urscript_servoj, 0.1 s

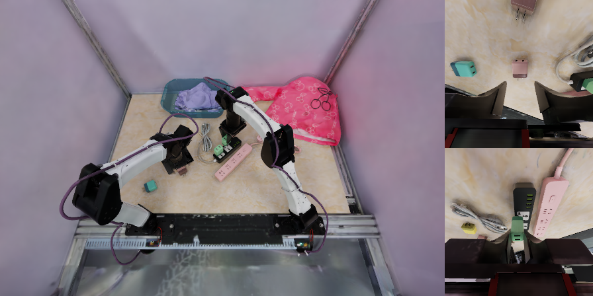R joints 34 139 137 -87 1 81, 374 -18 93, 1 1 -100, -74 -67 -1, 27. L joints -29 86 57 -52 -17 -61, 243 192 68, 27 19 -94, 54 -84 -1, 65. Camera -107 -21 856, 49 3 -87, 0 -100 -3
servoj([0.5904, 2.4328, 2.3992, -1.5104, 0.0199, 1.4162]) # right
rq_move(177) # right
servoj([-0.5103, 1.4983, 0.9924, -0.9051, -0.3054, -1.0603]) # left
rq_move(63) # left

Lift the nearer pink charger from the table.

servoj([0.5980, 2.4291, 2.3601, -1.4921, 0.0103, 1.4242]) # right
rq_move(221) # right
servoj([-0.4687, 1.5306, 0.9581, -0.8258, -0.2921, -1.0199]) # left
rq_move(61) # left
